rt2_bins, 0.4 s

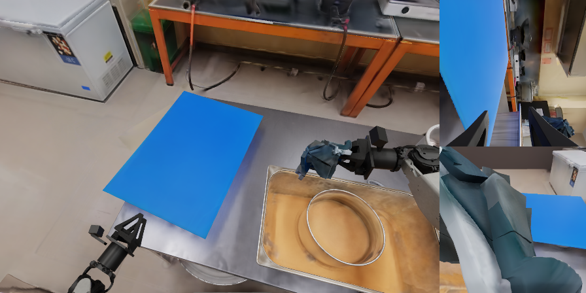R 494 -255 310, 24 95 -21, 97 -25 -1, 15. L 359 306 158, 89 -45 -9, 5 -10 99, 38. Base. Head 0 55. Camera 161 59 832, 57 0 -82, 0 -100 -1

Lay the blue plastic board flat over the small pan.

0 128 128 128 128 128 128 255 129 132 69 110 125 136 143 128 128 128 128 128
